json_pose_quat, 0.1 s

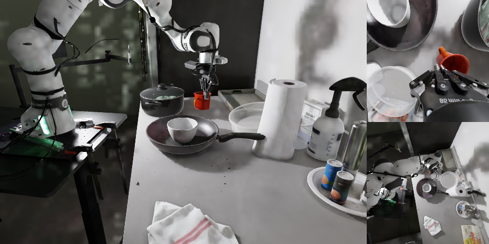R 574 374 126, -3 -8 -100, -54 84 -5, 7. Camera 671 -777 503, -17 90 -41, 98 18 -1
{"arm": {"position": [0.574, 0.374, 0.126], "rotation": [0.023, 0.278, -0.960, 0.033], "gripper": 0.007}}

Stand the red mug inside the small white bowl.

{"arm": {"position": [0.560, 0.328, 0.154], "rotation": [0.022, 0.288, -0.957, 0.024], "gripper": 0.000}}
